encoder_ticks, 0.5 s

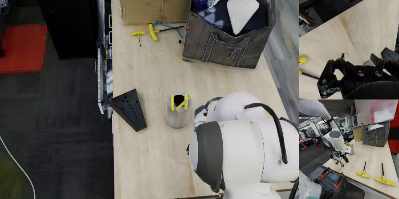R joints -11 8 5 -158 94 164 -70, 369 -44 84, 29 25 -92, 44 82 36, 88. Camera -76 181 1197, 56 -4 -83, -9 -100 -1
1920,2136,2109,254,3123,3915,1250,88

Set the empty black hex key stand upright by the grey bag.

2049,2207,2151,314,2795,3983,1582,88
